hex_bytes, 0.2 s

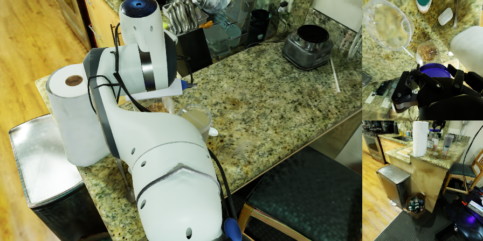R -91 622 622, -3 95 30, -99 0 -13, 88. Camera 824, -1 77 64, 100 1 0

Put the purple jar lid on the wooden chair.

7F88057FD800800800342
